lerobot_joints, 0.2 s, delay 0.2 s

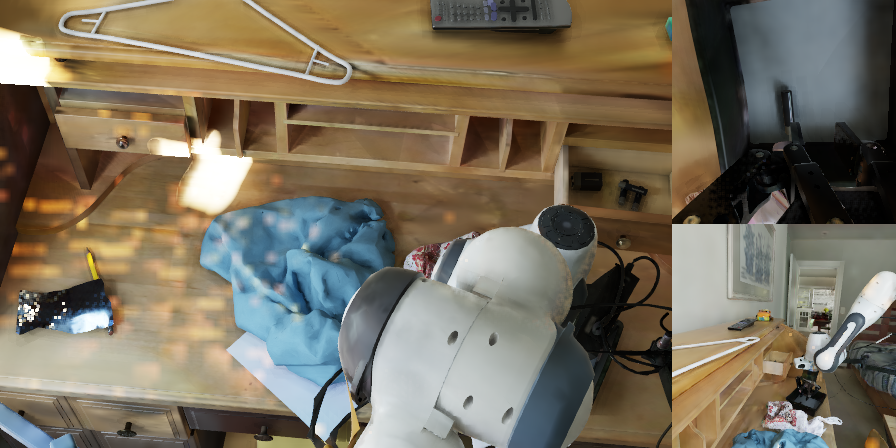R joints -11 17 -4 -134 1 160 -87, 532 -146 67, 13 -6 -99, -94 30 -14, 26. Camera -188 -26 1352, 54 14 -83, 26 -97 0
{"j1.pos": -10.6, "j2.pos": 17.5, "j3.pos": -4.3, "j4.pos": -134.0, "j5.pos": 1.2, "j6.pos": 159.8, "j7.pos": -87.0, "grip.pos": 31}

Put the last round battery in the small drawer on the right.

{"j1.pos": -12.1, "j2.pos": 19.4, "j3.pos": -2.9, "j4.pos": -131.7, "j5.pos": 2.6, "j6.pos": 159.9, "j7.pos": -88.8, "grip.pos": 31}
